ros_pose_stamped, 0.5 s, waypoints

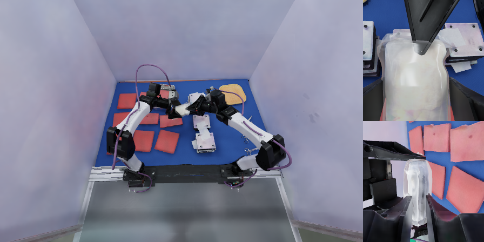R 320 -11 250, 52 74 -43, -6 -47 -88, 15. L 321 37 233, -5 -94 -32, -100 2 7, 76. Camera -140 45 955, 47 -1 -88, -4 -100 0
right_pose: {position: {x: 0.3203, y: -0.0113, z: 0.2499}, orientation: {x: -0.829, y: 0.165, z: -0.215, w: 0.489}}
right_gripper: {position: 0.0151}
left_pose: {position: {x: 0.3208, y: 0.0368, z: 0.2330}, orientation: {x: 0.583, y: -0.568, z: 0.385, w: 0.435}}
left_gripper: {position: 0.0764}

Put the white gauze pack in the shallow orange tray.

right_pose: {position: {x: 0.3261, y: -0.0409, z: 0.2599}, orientation: {x: -0.831, y: 0.180, z: -0.215, w: 0.480}}
right_gripper: {position: 0.0000}
left_pose: {position: {x: 0.3185, y: 0.0564, z: 0.2538}, orientation: {x: 0.574, y: -0.568, z: 0.388, w: 0.444}}
left_gripper: {position: 0.0862}
